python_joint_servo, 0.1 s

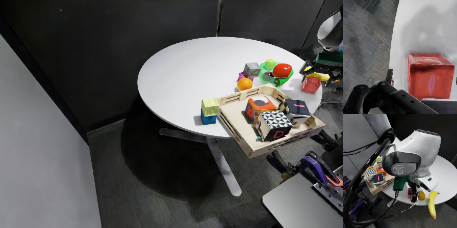R joints -29 33 -4 -126 5 158 18, 454 -302 40, -1 0 -100, 82 57 0, 88. Camera 144 540 546, 66 -25 -71, -43 -90 -8
arm.servo_j([-0.506, 0.571, -0.070, -2.196, 0.090, 2.751, 0.323])
arm.gripper.move(0.088)

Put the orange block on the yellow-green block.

arm.servo_j([-0.514, 0.602, -0.059, -2.173, 0.098, 2.770, 0.316])
